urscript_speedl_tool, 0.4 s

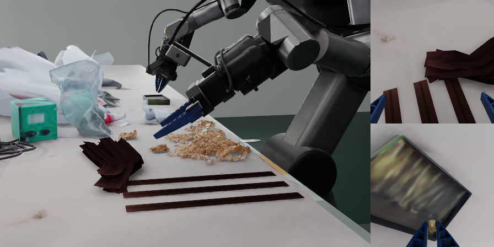R -111 257 1877, -29 91 31, -77 -41 48, 9. L -39 184 817, -81 59 3, 5 1 100, 101. Camera 311, 0 21 98, 100 0 0

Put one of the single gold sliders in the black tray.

speedl(in_tool([-0.009, -0.001, 0.035, 0.00, 0.00, 0.00]), a=5) # right
rq_move(243) # right
speedl(in_tool([0.000, 0.000, 0.000, 0.00, 0.00, 0.00]), a=5) # left
rq_move(0) # left
